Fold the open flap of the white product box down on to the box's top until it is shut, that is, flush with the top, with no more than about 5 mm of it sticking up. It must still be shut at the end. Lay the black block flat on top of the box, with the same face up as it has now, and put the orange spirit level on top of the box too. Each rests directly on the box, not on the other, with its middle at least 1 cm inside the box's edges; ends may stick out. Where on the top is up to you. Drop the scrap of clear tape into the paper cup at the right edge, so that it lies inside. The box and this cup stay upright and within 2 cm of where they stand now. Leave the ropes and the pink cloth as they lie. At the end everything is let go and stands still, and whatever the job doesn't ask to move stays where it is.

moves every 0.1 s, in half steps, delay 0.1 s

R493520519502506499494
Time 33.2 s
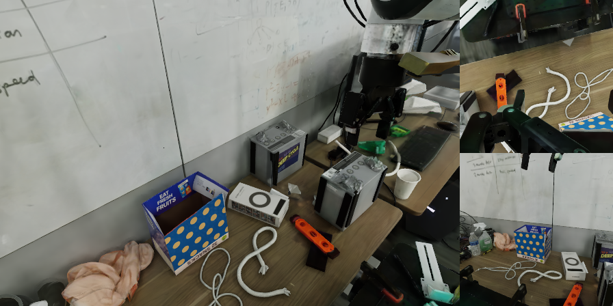C536 R565586370494597478412484454088e611502274

R486540540504512498494
R480560559505520496484
R478572569505524496489
R475578572504526494492
R474578575504526494490
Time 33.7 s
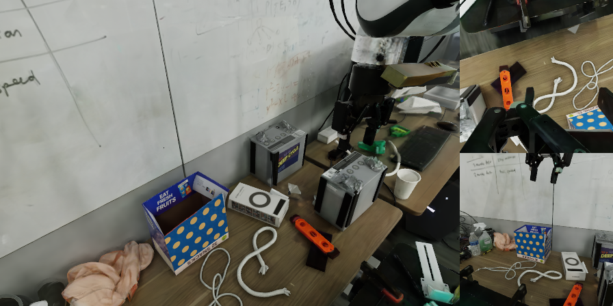C536 R563593377494598483409487460070e608501279

R474576575503528496490
R471574574503528496491
R471574574503528496489
R471572578505528496489
R470570581505528496492
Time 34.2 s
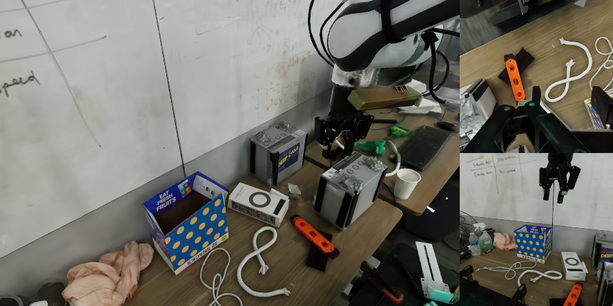C536 R559607389494599488404491473054e601498291

R476548560503520496500
R474550561501520497490
R472552567503522496490
R470560577503524496489
R468570582505526496487
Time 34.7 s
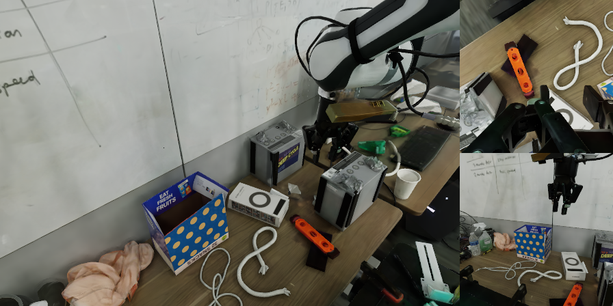C536 R555617399495600492401494485041e594498303

R467574583505526496489
R466578585505528496489
R465578584503528496487
R464576586503528496490
R464576586505526497492
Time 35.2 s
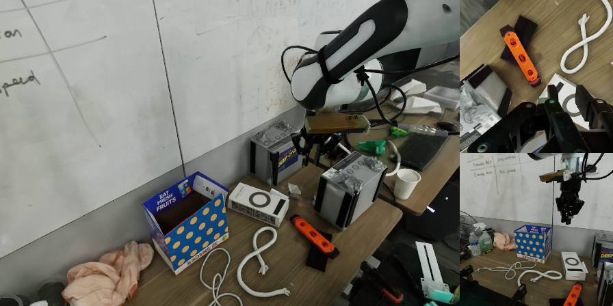C536 R551630411497600497400497499022e585502317

R464578586505526497489
R463578584505526497489
R463580584505528497490
R463580584505526497490
R464582586504524498493
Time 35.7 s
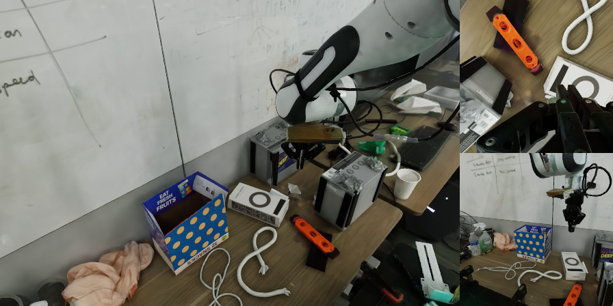C536 R547643424500600501401499513008e576509331

R464582586504522498492
R464582586502516499500
R464584586502512499500
R464584586500508500500
R464586586501506502500
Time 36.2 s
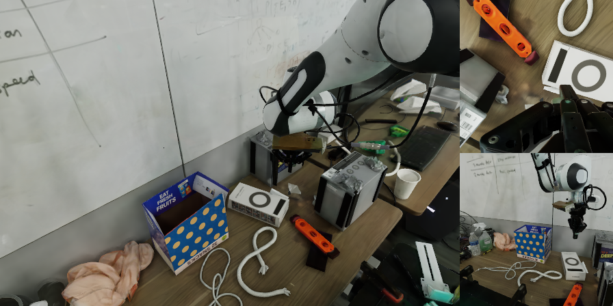C536 R543656436502600503402501521000e568520343

R465586588
R467586587
R468584586
R470580581
R472570571
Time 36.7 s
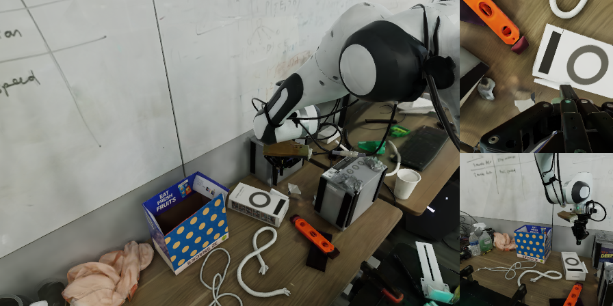C536 R538669448502600504402501522000e563533354

R474560561
R478546551
R480538541497504504500
R483530533495504503500
R484526528495504503500
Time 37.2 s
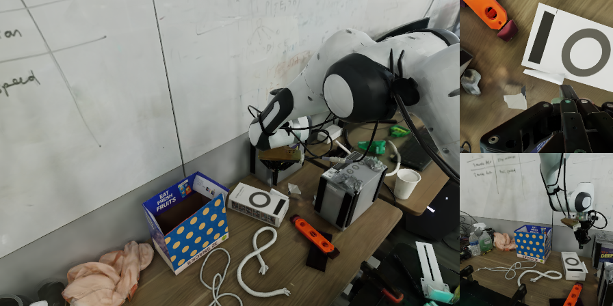C536 R536678456502600506402501522000e561544360

R485522525495504503500
R487522524495506503500
R488522521495506503500
R488522521495506504500
R488518517495504504500
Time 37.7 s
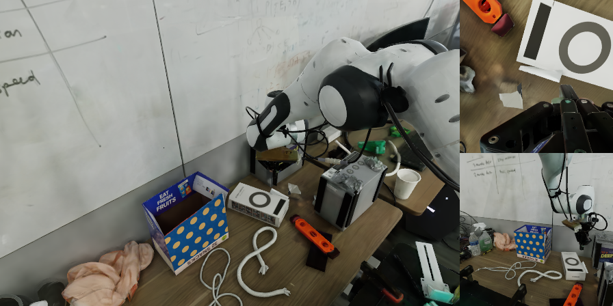C536 R535681459503600506402502522000e560549362

R491514513495504504500
R491510509495504503500
R493506508495504503500
R494506505495504503500
R494504505495504503500
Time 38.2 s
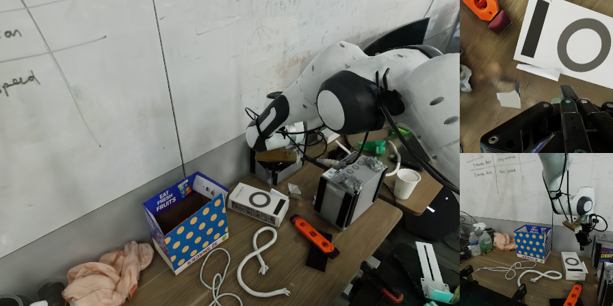C536 R534683460503600505402501522000e560551363

R495506504495504504500
R495504504
R499504503
hold
hold
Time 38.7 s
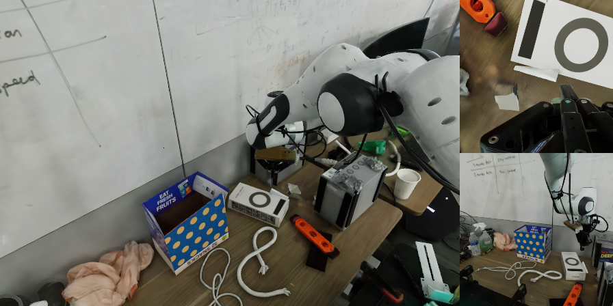C536 R534683461501600503403500524000e561553364

hold
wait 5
R509520518507508497500
R517542536514514493500
R526564554522522491514
R529580568528524489500
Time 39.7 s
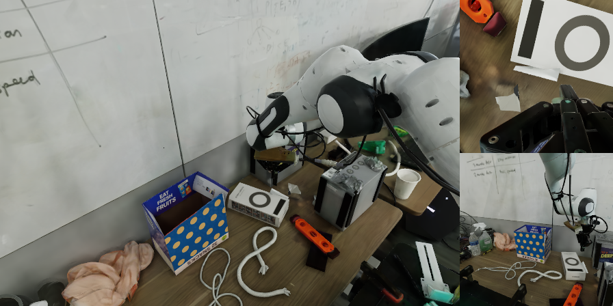C536 R534685462501600505404500527002e561555364

R525578566528522489500
R517572558524516490493
R509564551521512492491
R504560540515508495493
R500558533512504497500
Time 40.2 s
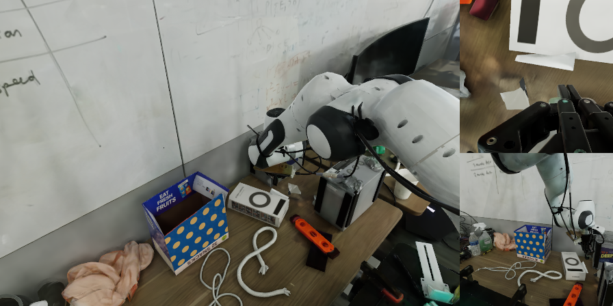C536 R539699469507599514408501539005e558567366

R496544520510502497500
R491530509511502499500
R488512499511502499495
R487500491510500497514
R488492484508500498500
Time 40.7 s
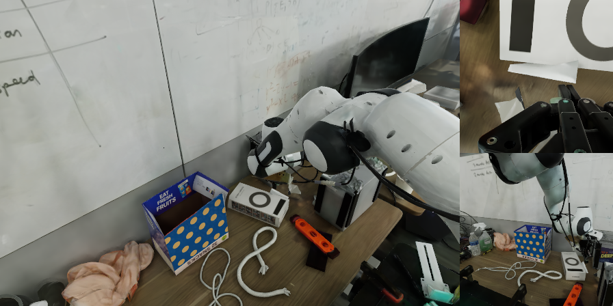C536 R537706469508598516408501540003e556574366

R491488478507500497500
R496488473505502497493
R500486471505502497486
R501488470504502498488
R501488470
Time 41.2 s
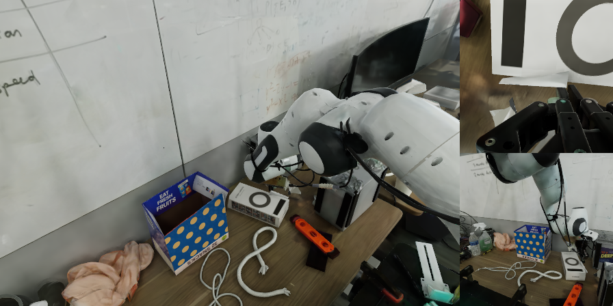C536 R534707466508598517408501539006e554573365

R501492470
R502494472
R503498474
R504500476
R505496482
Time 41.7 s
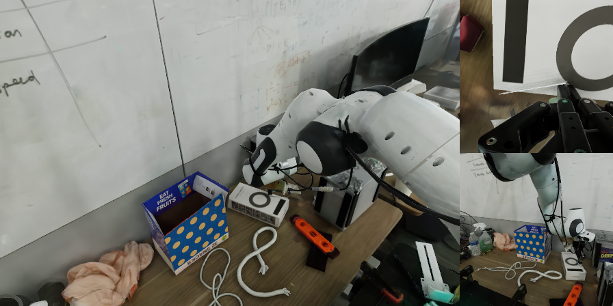C536 R532708462508598517408501539005e552571364

R506498484
R504498485
R505498487506502499495
R506502488506502499514
R506506490
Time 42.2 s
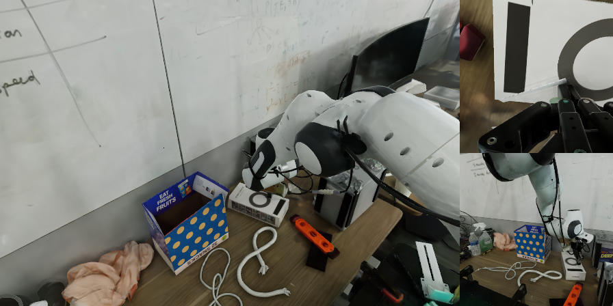C536 R532710460508598517408501540003e552571363

R507504492
R509504491504500498493
R511504490504500498486
R511504490504500498488
R509504491
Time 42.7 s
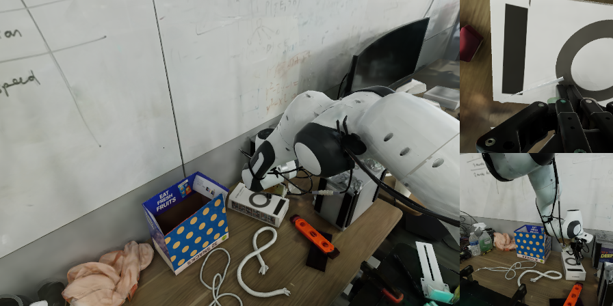C536 R531710460508598517408500540005e551571363

R509504491
R509504491
R509502491
R509502491
R509502491
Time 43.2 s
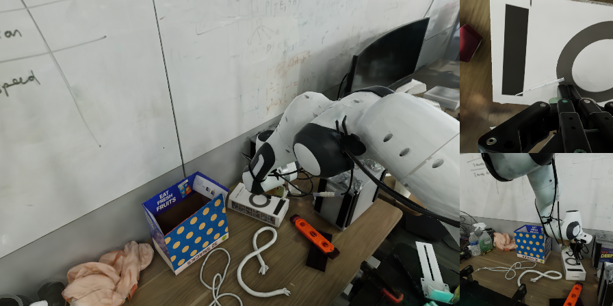C536 R531710460508598519408499539005e551571363

R509500491
R509500491
R511472490
R514446487
R525432473497490499514
R532422460497478499507
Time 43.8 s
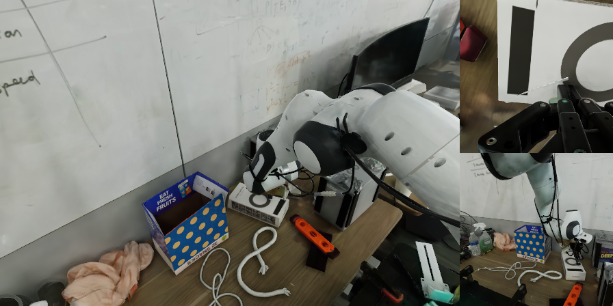C536 R533708458508598519408500540006e551569362

R544434443496464500513
R554450427494454501500
R558466419492448502515
R562472417492444502508
R542474440495456503506
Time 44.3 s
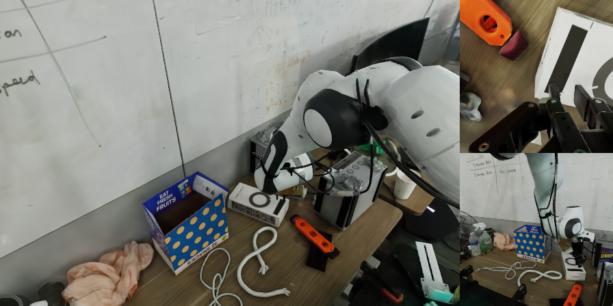C536 R542703448506598517402503522026e555556362

R537472442495456503509
R537472442495452503509
R540474436495446503515
R547474433495444503508
R554474432495444504515
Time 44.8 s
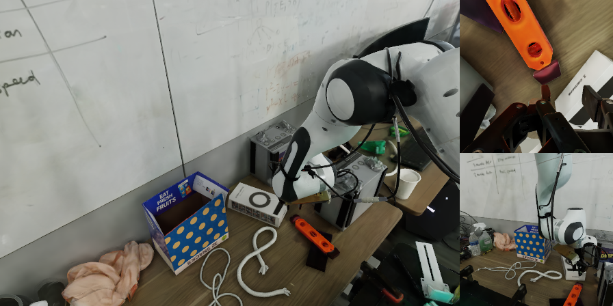C536 R552703435503599513400503496044e565548363

R553472435495446504509
R538472450497456504506
R532472460499462503508
R523472469500464504509
R516474472502466504507
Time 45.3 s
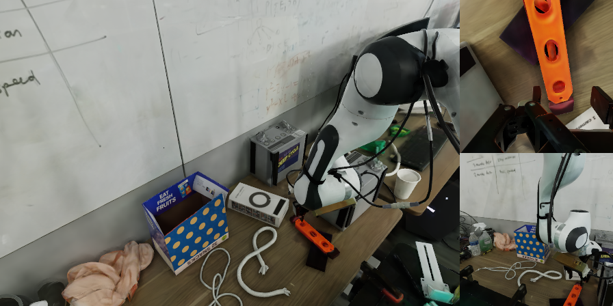C536 R563703423499600509404502472061e576542364

R515476480502470504500
R514476487502474504500
R510478493502478504500
R505478497502480504500
R504478500504480503500
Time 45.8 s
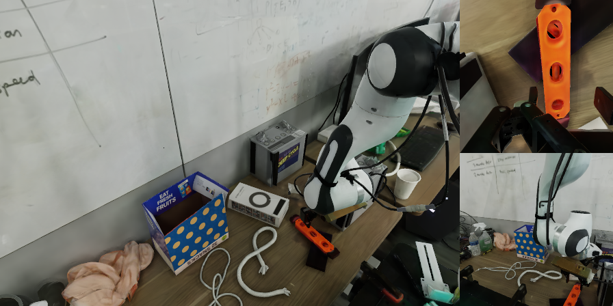C536 R567703417498600507408501460064e581540364

R505478502504480503500
R505478502504482503500
R503478505504484503500
R500478509504486503500
R495480513504488503500
